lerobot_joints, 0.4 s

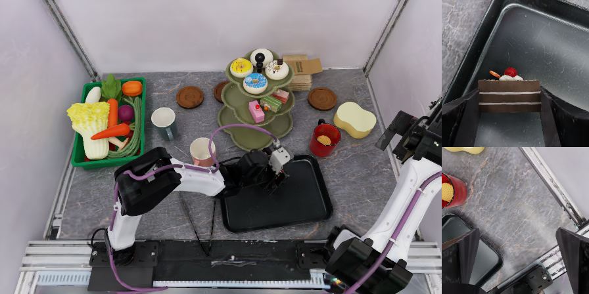R joints -37 60 70 -58 0 -1, 206 -455 253, 54 -38 -75, -58 -81 -1, 92. L joints -62 117 63 23 -2 -1, 245 -159 51, 43 -75 -50, -86 -50 0, 61. Camera -167 -26 940, 50 5 -86, 2 -100 -5
{"right_j1.pos": -37.2, "right_j2.pos": 60.2, "right_j3.pos": 70.0, "right_j4.pos": -58.5, "right_j5.pos": -0.3, "right_j6.pos": -0.5, "right_grip.pos": 99, "left_j1.pos": -62.3, "left_j2.pos": 117.2, "left_j3.pos": 62.8, "left_j4.pos": 23.5, "left_j5.pos": -2.0, "left_j6.pos": -0.8, "left_grip.pos": 66}

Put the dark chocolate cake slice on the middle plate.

{"right_j1.pos": -37.2, "right_j2.pos": 60.2, "right_j3.pos": 70.0, "right_j4.pos": -58.5, "right_j5.pos": -0.3, "right_j6.pos": -0.5, "right_grip.pos": 100, "left_j1.pos": -62.3, "left_j2.pos": 113.0, "left_j3.pos": 65.4, "left_j4.pos": 17.6, "left_j5.pos": -1.9, "left_j6.pos": -0.9, "left_grip.pos": 50}
